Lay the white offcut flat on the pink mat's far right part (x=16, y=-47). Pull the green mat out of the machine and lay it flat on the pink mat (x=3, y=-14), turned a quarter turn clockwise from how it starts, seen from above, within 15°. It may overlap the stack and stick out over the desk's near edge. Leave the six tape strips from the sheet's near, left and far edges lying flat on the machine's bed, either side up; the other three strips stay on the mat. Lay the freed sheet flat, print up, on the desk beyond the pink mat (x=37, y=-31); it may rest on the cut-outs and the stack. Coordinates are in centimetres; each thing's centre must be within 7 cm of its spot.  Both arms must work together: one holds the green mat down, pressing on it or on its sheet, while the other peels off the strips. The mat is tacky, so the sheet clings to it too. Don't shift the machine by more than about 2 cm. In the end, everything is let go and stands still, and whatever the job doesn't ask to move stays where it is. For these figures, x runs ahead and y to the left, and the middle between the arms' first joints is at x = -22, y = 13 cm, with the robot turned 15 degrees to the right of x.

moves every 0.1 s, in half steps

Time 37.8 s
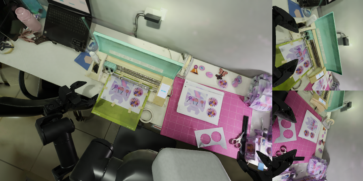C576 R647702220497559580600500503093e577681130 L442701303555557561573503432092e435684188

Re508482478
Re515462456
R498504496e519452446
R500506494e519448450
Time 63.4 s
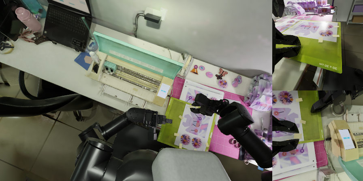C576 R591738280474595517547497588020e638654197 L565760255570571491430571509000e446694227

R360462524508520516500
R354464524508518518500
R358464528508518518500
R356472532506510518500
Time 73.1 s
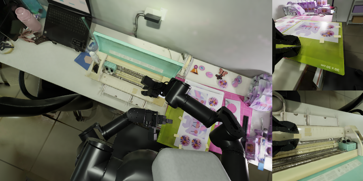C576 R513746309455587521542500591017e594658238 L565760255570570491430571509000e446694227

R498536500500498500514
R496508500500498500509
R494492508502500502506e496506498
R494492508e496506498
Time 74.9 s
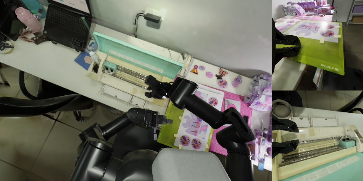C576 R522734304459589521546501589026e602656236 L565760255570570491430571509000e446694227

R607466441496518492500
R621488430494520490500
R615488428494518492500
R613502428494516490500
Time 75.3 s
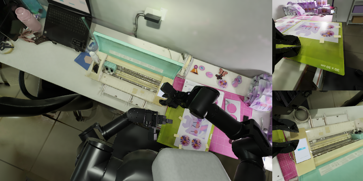C576 R546731290469592522558500581026e618657224 L565760255571570491430571509000e446694227

R613516426494514488500
R605538421492508488500
R603552423490506486500
R597568419488502484500
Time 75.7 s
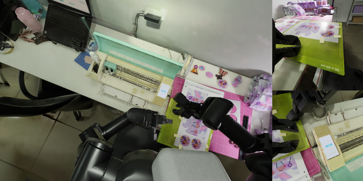C576 R568739276479596519563498578026e629657211 L565760255571570491430571509000e446694227

R591574421490500484500
R573566431490500488500
R557554441490500490500
R530528468496498496500e514486488
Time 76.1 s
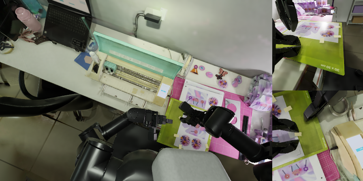C576 R582751264487598514563497578026e635655203 L565760255571570491430571509000e446694227

R510510486e508488496
hold
hold
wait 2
R496522494
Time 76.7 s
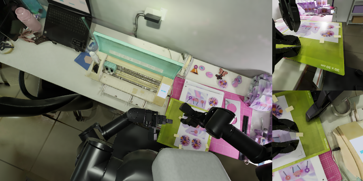C576 R583752263487598514562497578026e636654203 L565760255571570491430571509000e446694227

R494542490
R496544486
R498532494
R500516500500500498486
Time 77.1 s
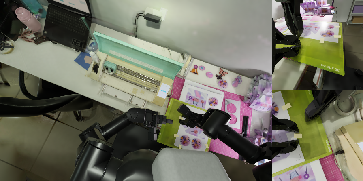C576 R582759262487598513562497578024e635657202 L565760255571570491430571509000e446694227

R500506498498500498486
R500502500500500500490
hold
hold
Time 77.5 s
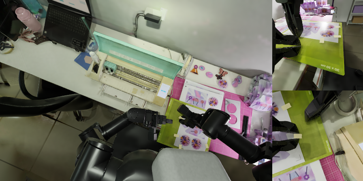C576 R582759262487598513562498578017e634657202 L565760255571570491430571509000e446694227

hold
R500500500500500500506
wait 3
R500486500 L498504500
R500472500 L496508500
R496446502 L494508500
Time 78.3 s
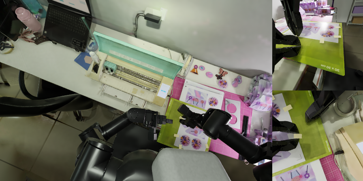C576 R582755261488598512562498578017e634656203 L565760255571570491431572509000e446694227

R494426506 L494508500
R459418545506500506500 L494508500
R425420575508500512500 L494508500
R397426589510500518500 L496504500
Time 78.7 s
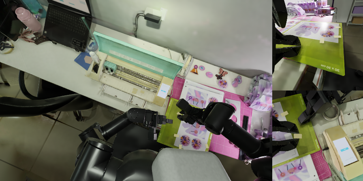C576 R572741270482597515562499578017e631655210 L565760255571569491431572509000e446694227

R399432591510500516500e457494573 L498500500
R389448583508496516500e451488577
R383458584510492514500
R375480568508486512500
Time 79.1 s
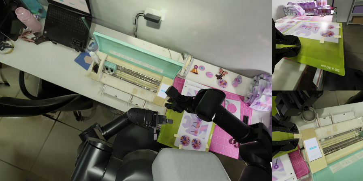C576 R549731287471593521559500580017e620654224 L565760255571570491431572509000e446694227

R369494562506482512500
R367506554504480510500
R369510554506478510500
R383520544506480508500
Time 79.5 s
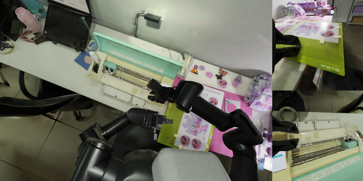C576 R521732299460589521547500588017e605654236 L565760255571570491431572509000e446694227

R400530537504484506500
R438550521500490504500
R474564510
R498576500
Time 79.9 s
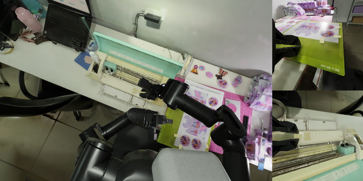C576 R510742304457588520542499591017e594656240 L565760255571570491431572509000e446694227

R498574494
R500544492498498500514
R500516494498498500509
R496498500500500500506e498508496
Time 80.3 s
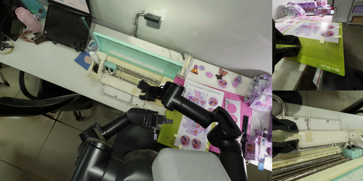C576 R510750304458588520541500591025e592659239 L565760255571570491431572509000e446694227

Re498508496
R494496496
R494496496
hold
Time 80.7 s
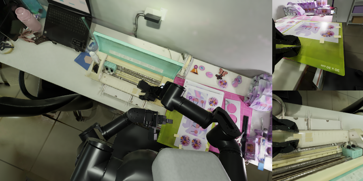C576 R510750304457588519541500591025e591660238 L565760255571570491431572509000e446694227

hold
hold
hold
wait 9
R500464500
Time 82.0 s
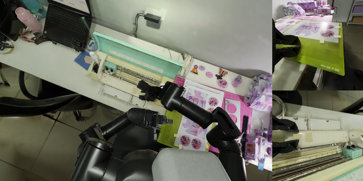C576 R510749303458589519541500591025e592659238 L565760255571570491430571509000e446694227

R500430500 L500502500
R534412498502506500500
R570416483500512496500
R608446467496516492500
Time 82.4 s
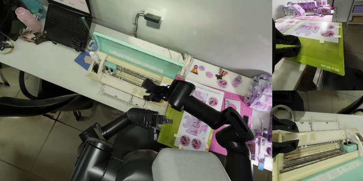C576 R519734299461590520546501589025e602656236 L565760255571570491430571509000e446694227

R619468456496518492500
R633488446496520490500
R627490442496520490500
R615500426494510490500
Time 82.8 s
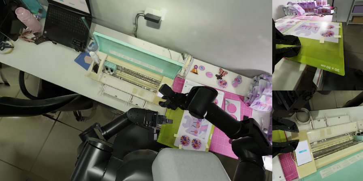C576 R545731287471593521557500582025e618656225 L565760255571570491430571509000e446694227

R607512411494500490500
R585532391496486488500
R566546377496476488500
R550554367494468488500
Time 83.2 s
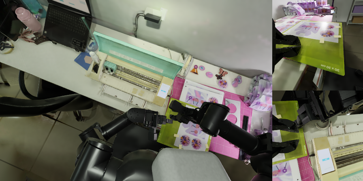C576 R561738266476596515547498588025e632652211 L565760255571570491430571509000e446694227

R548556369494466486500
R542558367496464486500
R542558365496464488500
R536548384494470490500
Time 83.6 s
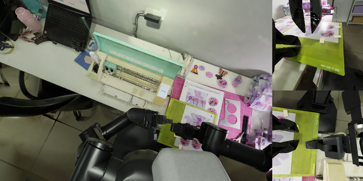C576 R570749241481598508523496597025e640647201 L565760255571570491430571509000e446694227

R531538404494478490500
R517520450496488496500
R506508480
R506500504
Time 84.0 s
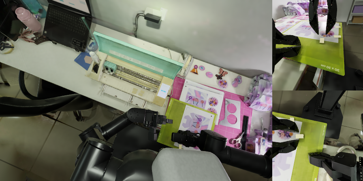C576 R572752232483598504516498599025e641645198 L565760255571570491430571509000e446694227

R504502502
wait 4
R502522500
R500542502
R500542496
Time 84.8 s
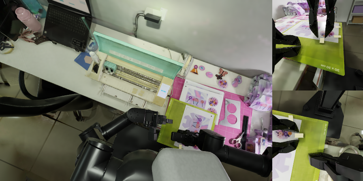C576 R573757232483599505516498599025e641646199 L565760255571570491430571509000e446694227

R498530496
R498514498500500498488
R498504500500500500488
R498500502502500500491
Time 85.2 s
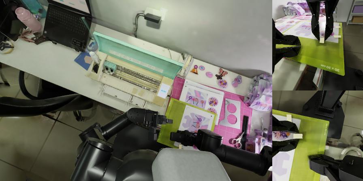C576 R572760232484599504516498599018e640648199 L565760255571570491430571509000e446694227

R500502502502500500495
hold
hold
hold
R500500502500500500506
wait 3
R500488500 L498504500
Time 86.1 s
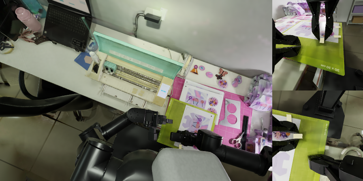C576 R572760232484599505516498599018e640648199 L565760255571570491430571509000e446694227

R500474500 L496508500
R498450502 L496508500
R496434506 L496508500
R481430552502512504500 L496508500
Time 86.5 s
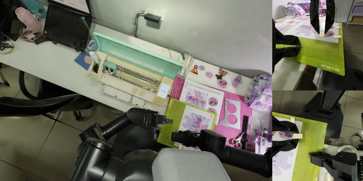C576 R572750233484599504518499598018e641645200 L565760255571570491431572509000e446694227

R469434594502526504500 L496508500
R458442629504532506500 L498504500
R452448635504534508500 L500500500
R454452637504536508500e439550565
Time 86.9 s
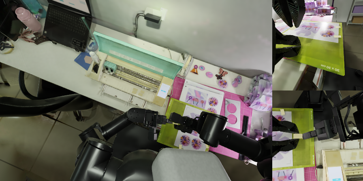C576 R566739256483598509540499592018e633651211 L565760255571570491431571509000e446694227

R452452633504536508500
R442458627502530508500
R430464623502522510500
R416476613504510510500
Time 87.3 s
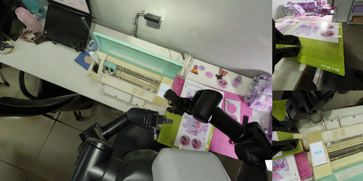C576 R553732282480597514556499583018e618656226 L565760255571570491430571509000e446694227

R407486603504498510500
R393500585504484508500e431448577
R393510577504478506500e425448571
R413526559504478504500
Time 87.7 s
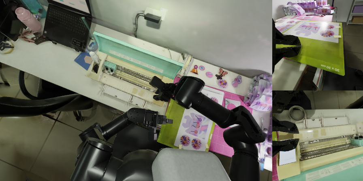C576 R531732300470594515547501588018e603649239 L565760255571570491430571509000e446694227

R429538549504482502500
R462556525500490500500
R482564510
R500572498
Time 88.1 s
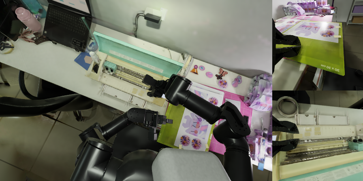C576 R524743306469594515542499591018e594651242 L565760255571570491430571509000e446694227

R496570492
R498542492498500500514
R498516494498500500509
R496500498500498502506
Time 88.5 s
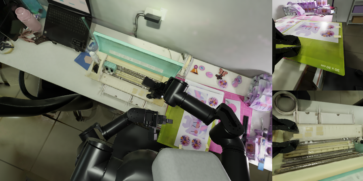C576 R524750305469594514542500591026e592654241 L565760255571570491430571509000e446694227

R496498498
hold
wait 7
R500464500
R500430500 L500502500
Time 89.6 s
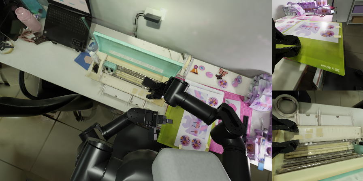C576 R523746304469594513541501591026e594653241 L565760255571570491430571509000e446694227

R528410490502508498500
R560412471500514496500
R593440449496522494500
R609466437496526492500
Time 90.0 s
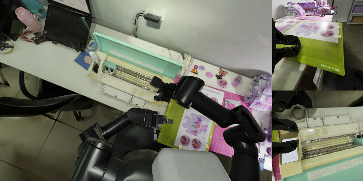C576 R538732296476596515552500585026e606650237 L565760255571570491430571509000e446694227

R615490418496528494500
R609494417496528496500
R605506409496528498500
R605516409498530498500
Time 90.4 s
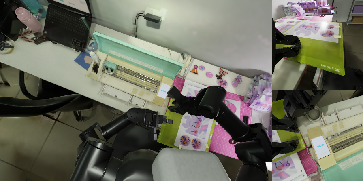C576 R561731279483597517568499573026e622657220 L565760255571570491430571509000e446694227

R607528401496530498500
R601534397496528500500e578494377
R599536395498528498500e578472371
R603538389496528496500
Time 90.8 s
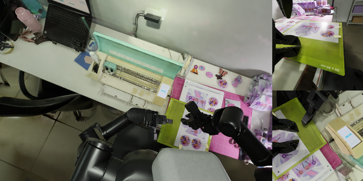C576 R582738259487597520582499557026e637655195 L565760255571570491430571509000e446694227

R598538387496528498500
R601536391496530498500
R601536389496528498500
R601536389496528498500
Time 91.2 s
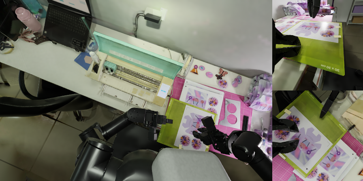C576 R603744239492597521592499539026e645643169 L565760255571570491430571509000e446694227

R600538385494528496500
R598538385494528496500
R581532401494524498500
R569528415494518498500
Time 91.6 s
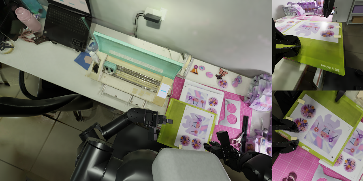C576 R620750220497598521598499522026e646627155 L565760255571570491430571509000e446694227

R537516453498510498500
R516508476
R502502496
hold
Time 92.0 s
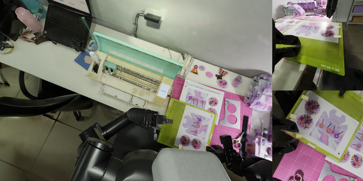C576 R623752216498598520598498519026e645624153 L565760255571570491430571509000e446694227

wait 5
R500522498500498500500
R500544496
R496542494
R496530496
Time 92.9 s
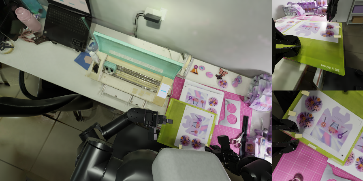C576 R624758215499598520598497520026e645628154 L565760255571570491430571509000e446694227

R498514500498500502485
R496506500498498502485
R500502504500500500489
R500500504
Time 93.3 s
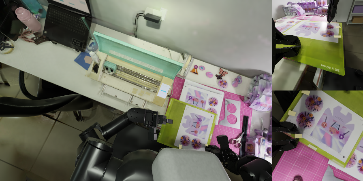C576 R623760214498598519598498520015e645629155 L565760255571570491430571509000e446694227

hold
hold
R500500504500500500506
hold
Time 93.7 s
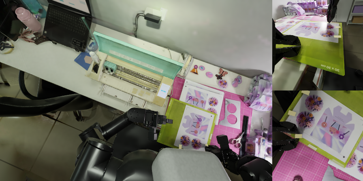C576 R624760214498598519598498520015e645629155 L565760255571570491430571509000e446694227

hold
hold
R500486502 L498506500
R500474502 L494508500
R498450502 L494508500
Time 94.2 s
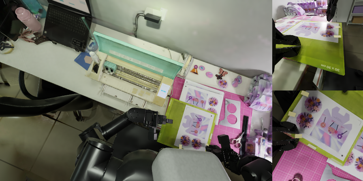C576 R623756215498598519598498520015e645628154 L565760255571570491431572509000e446694227

R498436498 L496508498
R466440534502488500500 L496508498
R433450567502478502500 L494508500
R401460597504474504500 L498504498
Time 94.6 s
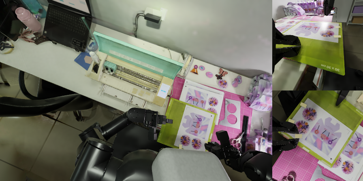C576 R615746223496598518596498529015e646629158 L565760255571570491431572509000e446694227

R403466605504474502500 L500502498
R397468607504472504500
R403470607504472504500
R403472605504472504500e466594618
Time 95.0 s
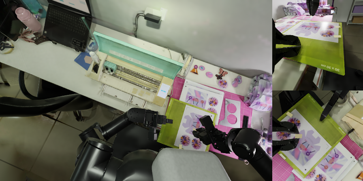C576 R595740244491598518588499547015e643648177 L565760255571570491431571509000e446694227

R403472603504472502500e456574629
R401470603502474504500
R405472601502472502500
R405474599502472500500
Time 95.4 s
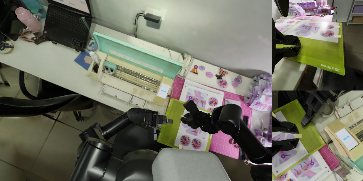C576 R575734265486597518577500564015e632658203 L565760255571570491431571509000e446694227

R403474595500472502500e442478627
R401480591502472502500e442462617
R405484587504472500500
R391494571502472504500
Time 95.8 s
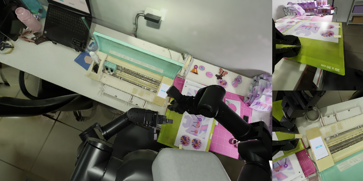C576 R553730284479596517563501577015e619653226 L565760255571570491431571509000e446694227

R387500566504472504500
R385512554504472504500
R383516548504472504500e421466561
R404532537502478504500e429480545
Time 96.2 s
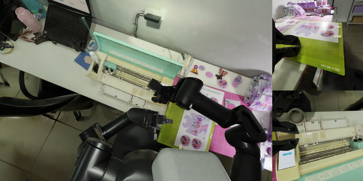C576 R528732296470594516547500588015e604648239 L565760255571570491431571509000e446694227

R428542531502482502500
R466562512500490500500
R486570500
R506578492
